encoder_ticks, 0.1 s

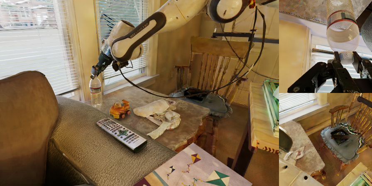R joints 20 76 -8 -53 17 166 -8, 880 228 193, 59 15 -79, -24 97 1, 28. Camera 218 799 460, 49 -77 -40, -84 -54 1
2274,2911,1954,1446,2245,3934,1961,28

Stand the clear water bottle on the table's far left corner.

2266,2928,1952,1475,2231,3918,1970,0
